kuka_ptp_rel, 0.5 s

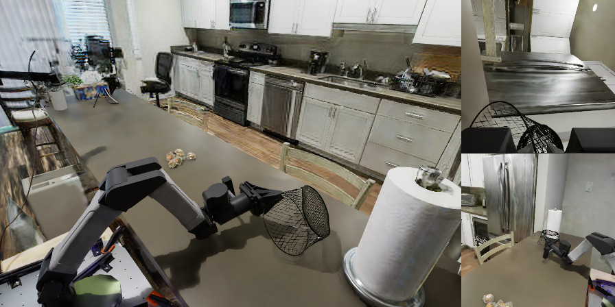R joints -17 132 72 72 -2 -94, 573 -216 125, 95 -25 21, -18 13 97, 16. Camera 74 -534 578, 59 65 -48, 75 -66 3

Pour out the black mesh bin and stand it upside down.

PTP_REL {A1 1.06, A2 -2.37, A3 -2.53, A4 -1.22, A5 0.36, A6 0.63}
GRIP(69.5)
